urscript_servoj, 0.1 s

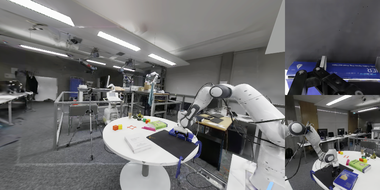R joints -5 39 -10 -116 -8 156 75, 580 -177 11, 1 -18 -98, 98 18 -2, 88. Camera 149 871 547, 74 -67 -7, -67 -74 8
servoj([-0.0842, 0.6782, -0.1713, -2.0180, -0.1468, 2.7250, 1.3051])
rq_move(0)

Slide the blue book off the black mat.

servoj([-0.1766, 0.7219, -0.1520, -1.9430, -0.1310, 2.7224, 1.2250])
rq_move(1)
